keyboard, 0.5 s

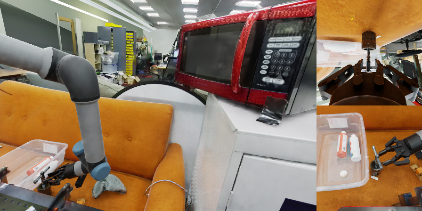R -516 669 632, -93 34 -11, 11 -4 -99, 40. Camera 788, 3 34 94, 100 -8 0

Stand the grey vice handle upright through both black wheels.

> d30 r48 w3 i1 l8 z40
